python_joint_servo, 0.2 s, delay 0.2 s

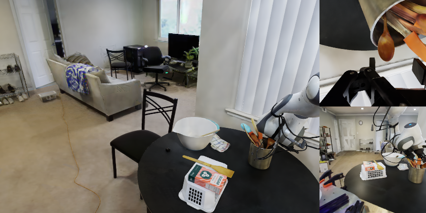R joints -29 55 5 -96 28 194 5, 689 -397 245, 56 -35 -76, 77 55 32, 59. Camera -114 534 904, 87 -25 -41, -28 -96 -1
arm.servo_j([-0.507, 0.968, 0.081, -1.674, 0.486, 3.389, 0.079])
arm.gripper.move(0.059)

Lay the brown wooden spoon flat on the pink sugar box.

arm.servo_j([-0.550, 1.081, 0.108, -1.535, 0.395, 3.399, 0.023])
arm.gripper.move(0.060)
